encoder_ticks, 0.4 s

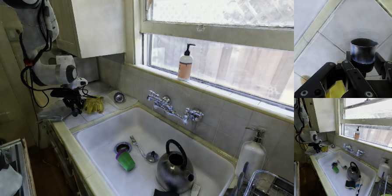R joints 17 23 22 -137 -26 157 19, 361 332 45, 0 0 -100, -67 74 -1, 42. Camera 172 -539 559, 58 67 -46, 76 -65 2
2237,2310,2303,489,1752,3838,2264,42

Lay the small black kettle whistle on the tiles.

2256,2362,2277,526,1727,3851,2278,8
